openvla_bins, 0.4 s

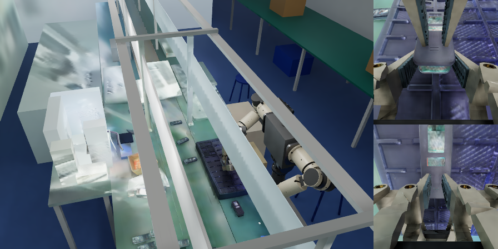R 307 292 2363, 0 81 59, 97 -15 20, 16. L 311 327 2367, -18 14 97, 97 -16 20, 45. Camera 1777, 0 -80 -60

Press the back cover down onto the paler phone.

128 133 131 128 128 128 56 128 128 128 128 128 128 112
